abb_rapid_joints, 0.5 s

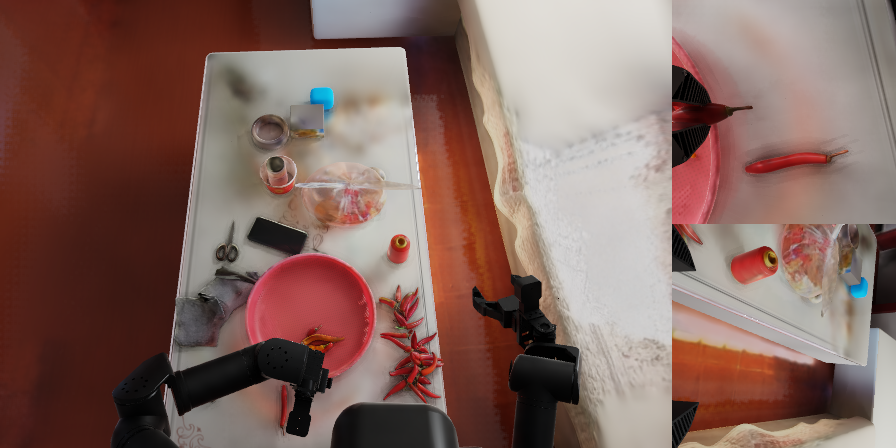R joints 7 -8 -16 -116 10 46 40, 480 -328 213, 79 23 -57, 27 -96 -1, 94. L joints -46 45 -84 -108 -59 -34 -71, 270 127 96, 8 3 -100, 25 97 5, 12. Camera 68 58 1440, 43 -1 -90, -3 -100 -1
T_ROB_R: MoveAbsJ [7.4,-7.9,-16.4,-116.4,10.4,46.3,40.3], vmax, fine, tool0;
T_ROB_R: g_MoveTo 94.4;
T_ROB_L: MoveAbsJ [-45.7,45.0,-84.4,-108.3,-58.8,-33.8,-71.2], vmax, fine, tool0;
T_ROB_L: g_MoveTo 11.9;

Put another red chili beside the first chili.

T_ROB_L: MoveAbsJ [-25.2,49.8,-83.6,-116.9,-71.7,-0.6,-69.7], vmax, fine, tool0;
T_ROB_L: g_MoveTo 5.1;
